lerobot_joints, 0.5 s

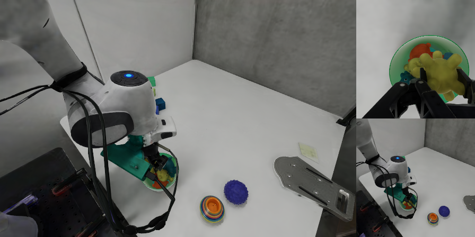R joints -6 12 -5 -156 5 170 -27, 389 -78 150, 2 0 -100, -23 97 0, 45. Camera 243 -339 650, 53 49 -69, 69 -72 1
{"j1.pos": -5.8, "j2.pos": 12.2, "j3.pos": -4.6, "j4.pos": -156.4, "j5.pos": 5.0, "j6.pos": 169.8, "j7.pos": -27.5, "grip.pos": 51}

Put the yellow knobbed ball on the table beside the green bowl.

{"j1.pos": -2.8, "j2.pos": 6.1, "j3.pos": -6.5, "j4.pos": -159.2, "j5.pos": 1.6, "j6.pos": 165.4, "j7.pos": -21.7, "grip.pos": 5}
